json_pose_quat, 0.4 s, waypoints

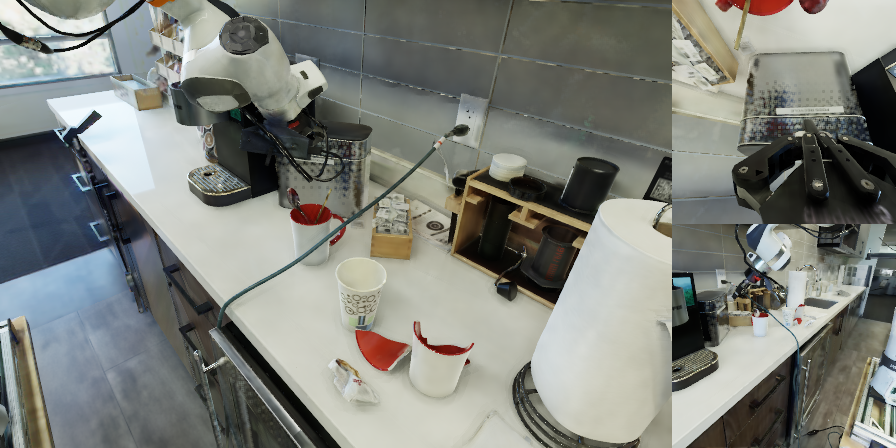R 710 110 217, 56 36 -74, -54 84 0, 0. Camera 233 -585 548, 53 65 -54, 78 -62 2
{"arm": {"position": [0.710, 0.110, 0.217], "rotation": [0.345, -0.262, 0.895, 0.102], "gripper": 0.000}}

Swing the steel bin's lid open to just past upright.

{"arm": {"position": [0.732, 0.130, 0.202], "rotation": [0.338, -0.262, 0.898, 0.100]}}
